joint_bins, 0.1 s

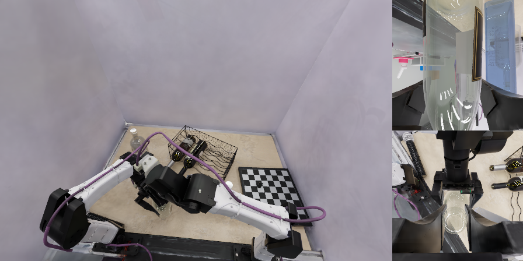R joints 78 97 108 -52 17 11, 133 114 313, 41 65 -64, 85 -52 2, 33. L joints -21 81 60 -77 39 -78, 133 109 177, -34 -55 -76, 85 -52 -1, 82. Camera -94 -27 873, 70 3 -72, 8 -100 3

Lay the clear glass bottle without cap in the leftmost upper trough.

131 122 116 141 137 129 0 127 129 136 124 116 131 121
